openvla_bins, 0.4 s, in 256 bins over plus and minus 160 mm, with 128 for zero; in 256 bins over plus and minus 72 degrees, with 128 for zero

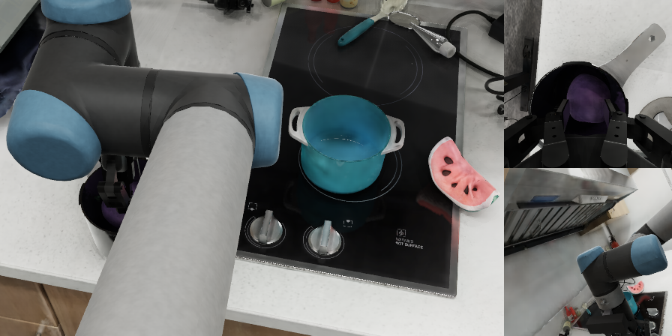R -149 21 870, 0 61 79, 2 -79 61, 41. Camera 777, 0 -62 -79

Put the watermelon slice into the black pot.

128 138 135 127 128 128 195
